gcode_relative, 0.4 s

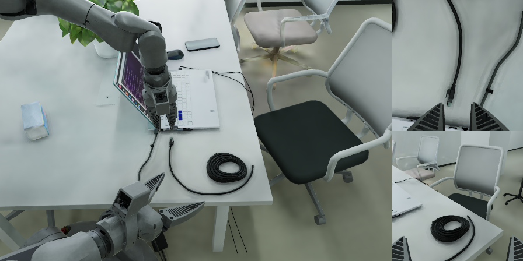R 329 -267 199, 92 -2 -40, -2 -100 1, 119. L 532 -24 104, 5 -1 -100, -77 64 -4, 32. Camera 23 -557 869, 53 42 -73, 62 -79 0

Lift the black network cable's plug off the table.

T2 G91 G1 X8.5 Y-2.7 Z-20.5 A3.0 B-0.8 C-6.9 S31.8
